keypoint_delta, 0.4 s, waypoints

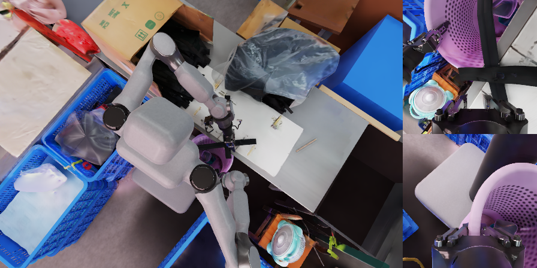R 42 1464 16, -38 92 9, -10 -14 99, 14. L 172 1336 157, 31 79 -53, 16 51 85, 26. Camera 1372, 0 98 17, 100 0 0

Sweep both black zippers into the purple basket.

R500500500498498514501502486 L503508497501501505500497497
